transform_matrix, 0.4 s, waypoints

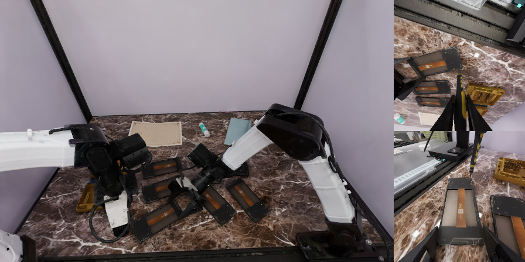R 171 41 13, -41 77 -49, 88 47 0, 73. L 137 180 114, 6 0 -100, -24 97 -1, 15. Camera -183 1 622, 77 -7 -63, -10 -99 -1
right matrix: -0.231 0.882 -0.410 0.171 0.435 0.470 0.768 0.041 0.870 -0.001 -0.493 0.013; gripper: 0.073
left matrix: -0.969 -0.239 0.058 0.137 -0.239 0.971 0.003 0.180 -0.057 -0.011 -0.998 0.114; gripper: 0.015

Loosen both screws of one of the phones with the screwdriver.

right gripper: 0.062
left matrix: -0.969 -0.240 0.049 0.140 -0.240 0.971 0.012 0.177 -0.051 0.000 -0.999 0.109; gripper: 0.000
